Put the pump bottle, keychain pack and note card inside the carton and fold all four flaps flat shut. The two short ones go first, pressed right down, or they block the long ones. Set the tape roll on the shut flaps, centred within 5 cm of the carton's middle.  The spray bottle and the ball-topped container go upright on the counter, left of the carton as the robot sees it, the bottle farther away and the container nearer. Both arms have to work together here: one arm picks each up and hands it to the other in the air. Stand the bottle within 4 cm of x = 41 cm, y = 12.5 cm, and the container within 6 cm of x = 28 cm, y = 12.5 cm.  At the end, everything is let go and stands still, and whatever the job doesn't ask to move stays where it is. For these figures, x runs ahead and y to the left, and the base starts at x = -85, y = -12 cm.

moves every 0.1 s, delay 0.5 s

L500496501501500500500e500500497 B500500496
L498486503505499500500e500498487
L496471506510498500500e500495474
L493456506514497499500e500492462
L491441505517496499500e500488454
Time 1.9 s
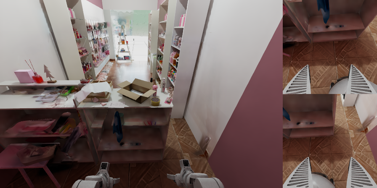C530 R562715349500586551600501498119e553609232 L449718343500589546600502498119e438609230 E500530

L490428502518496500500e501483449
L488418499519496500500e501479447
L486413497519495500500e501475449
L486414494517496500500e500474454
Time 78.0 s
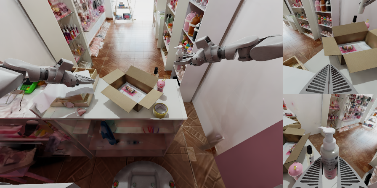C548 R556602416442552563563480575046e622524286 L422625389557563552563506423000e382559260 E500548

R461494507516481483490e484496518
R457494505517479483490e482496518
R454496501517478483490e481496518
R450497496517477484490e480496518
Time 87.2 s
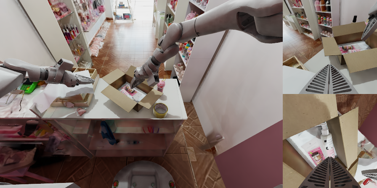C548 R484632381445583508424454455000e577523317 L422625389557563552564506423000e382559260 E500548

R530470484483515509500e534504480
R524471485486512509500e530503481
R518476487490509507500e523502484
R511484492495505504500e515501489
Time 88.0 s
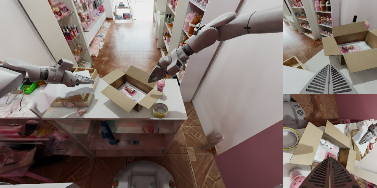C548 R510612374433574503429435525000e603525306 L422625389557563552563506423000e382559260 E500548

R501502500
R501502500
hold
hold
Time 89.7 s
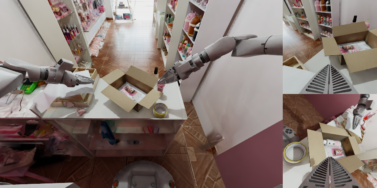C548 R526617374424565506457443571000e614537296 L422625389557563552563506423000e382559260 E500548

R510505496496503501500e502504496
R502501498
hold
hold
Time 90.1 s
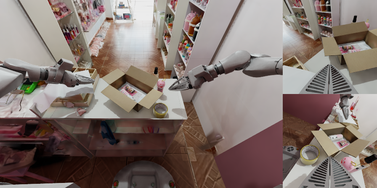C548 R542624369419558508484465592000e619545287 L422625389557563552563506423000e382559260 E500548

hold
hold
hold
hold
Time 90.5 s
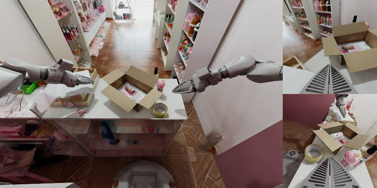C548 R546626367418557509489470595000e621547284 L422625389557563552563506423000e382559260 E500548

hold
hold
R496505501 L502504502
R493510501 L505509505
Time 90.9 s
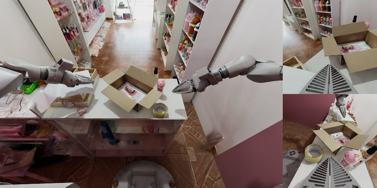C548 R546626367418557509489470595000e621547284 L422625389557563552563506423000e382559261 E500548

R491514499 L506511508
R491514498 L506510509
R492512498 L504507508
R492512499 L504508508
R491513499 L504509508
R490514498 L506510509
R490514498 L506510509
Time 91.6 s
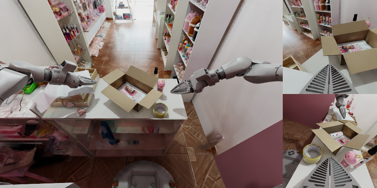C548 R543629368419557509489470595000e620548285 L424629391558563552563505423000e383561262 E500548

R492512498 L505508508
R491511498 L505507509
R489511499 L507507510
R487511499 L508506511
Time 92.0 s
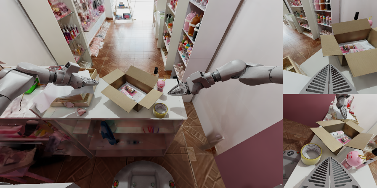C548 R540633368419557509489470595000e618550287 L426633393558563552563505423000e384563265 E500548

R488511499 L508506511
R492509499 L505504508
R492509499 L506504508
R490510500 L507506509
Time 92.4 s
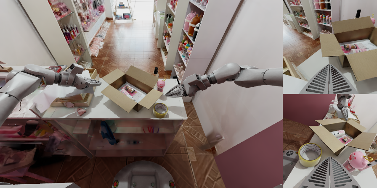C548 R536637368419557509489470595000e616552288 L429637396558563552563505423000e386565268 E500548

R488511499 L508507511
R488512499 L508506511
R492509499 L505503508
R496500499 L503496504
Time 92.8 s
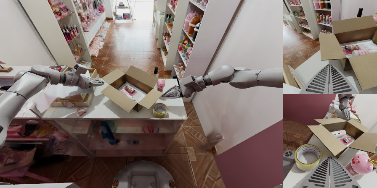C548 R532640368418557509489469595000e615553290 L432639399558563552563505423000e389566271 E500548

R498491500 L501491501
R498486501 L501487499
R499486501 L501488498
R500487500 L502489497
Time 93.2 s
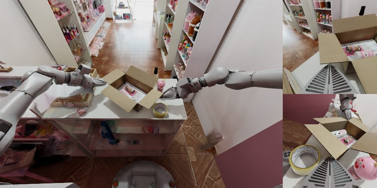C548 R528643369418557509489469595000e613554291 L435642402558563552563505423000e391568274 E500548

R500490499 L501491498
R500490499 L501491498
R499489499 L502489498
R499487500 L502488498
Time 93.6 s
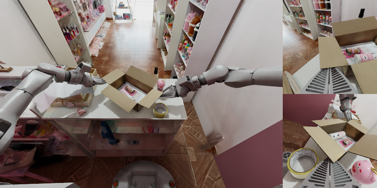C548 R526639370418557509489469595000e614552291 L436638402557563552563506423000e390567274 E500548

R499486500 L502488498
R499485500 L502487498
R499489499 L501490498
R497491501 L503493497
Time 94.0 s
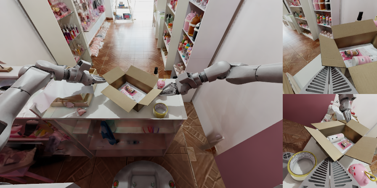C548 R526634370419557509489469595000e615549291 L437634401557563552563506423000e389566273 E500548

R495491503 L505493496
R492489504 L506492494
R491488504 L506492494
R491487505 L506493494
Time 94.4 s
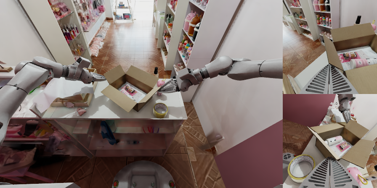C548 R525629371419557509489469594000e616546291 L438629401557563552563506423000e388565272 E500548

R494492503 L504496496
R492494504 L505497496
R489495505 L508497494
R487494507 L510496493
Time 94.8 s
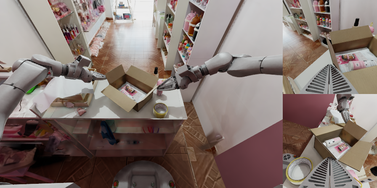C548 R524625372419558509489470595000e616545291 L440626399557563552563506423000e387564270 E500548

R487495508 L510497493
R487494508 L510497493
R492496505 L506499495
R491499504 L507501496
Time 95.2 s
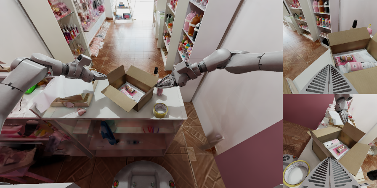C548 R521622374419557509489470595000e615543293 L442624397557563552563506423000e386564269 E500548

R489502504 L509501496
R486503504 L513500495
R485504504 L514501494
R485504505 L514501494
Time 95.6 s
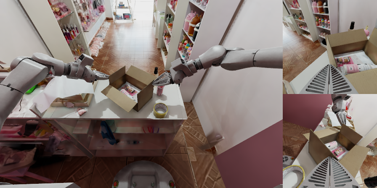C548 R516620377419557509489470595000e613543296 L446622395557563552563506423000e386565267 E500548

R488504503 L511501495
R489507502 L511503496
R489509502 L511506496
R488511502 L513508495
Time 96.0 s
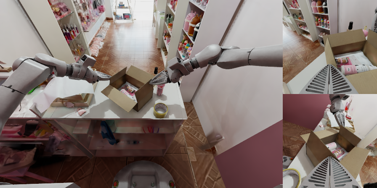C548 R512620379419558509489469594000e610543298 L450623394557563552563507423000e386566266 E500548

R488511502 L513509495
R487511502 L513509495
R489510502 L510508496
R492510502 L507510496
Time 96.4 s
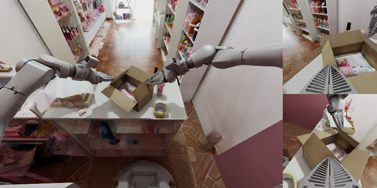C548 R507622381419558509489469594000e607544301 L454623392557563553564507423000e387567266 E500548

R494510503 L505511496
R495512501 L503513497
R497514498 L501514499
R498510498 L499511500
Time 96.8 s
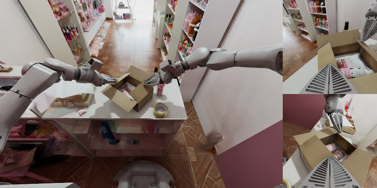C548 R503625382419558509489469594000e604547303 L459626391557563552563506423000e388570265 E500548

R499507498 L499508500
R499506499 L499507500
R499505499 L499506500
R499504498 L498504500
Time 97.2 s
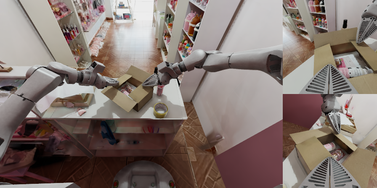C548 R501629383419558509489470595000e601550304 L461630389558563552563506423000e389571264 E500548

R499502498 L498503501
R499502498 L498503501
R499496498 L499496501
R499490498 L499489501
